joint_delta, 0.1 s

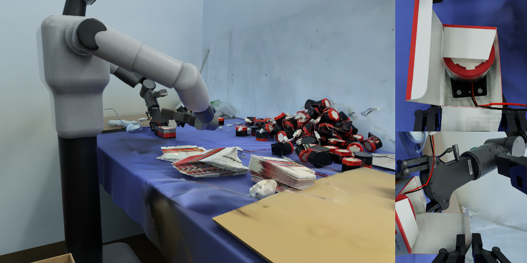R joints 64 21 -103 -60 -30 -45 -34, 428 121 106, -3 100 0, 17 0 98, 8. L joints -91 60 127 -84 -54 -11 -49, 396 194 21, 1 -71 -71, -100 -1 0, 58. Camera -222 -1248 314, 48 86 -18, 87 -48 0

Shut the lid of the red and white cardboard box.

R495510498478499513503536 L500500500500500500500494
